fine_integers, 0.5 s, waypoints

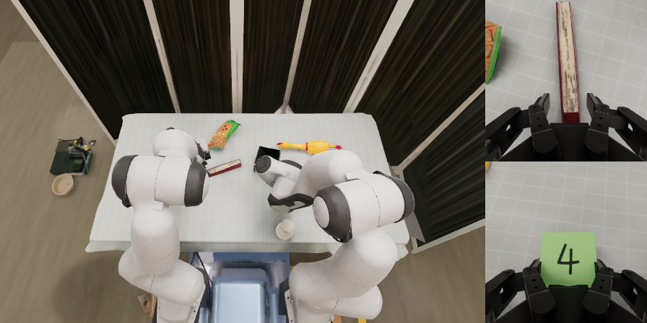R 418 -178 54, 9 -46 -88, -98 -22 1, 59. L 500 223 51, 9 -32 -94, -93 -37 4, 52. Camera -83 17 1209, 48 3 -88, 8 -100 1
41848,-17812,5373,21729,-17313,5328,5943,50022,22318,5108,23998,-16192,3786,5205

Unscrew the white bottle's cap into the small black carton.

41288,-18619,7439,24400,-19811,-96,1916,41308,10276,12633,14574,-25257,1234,8500
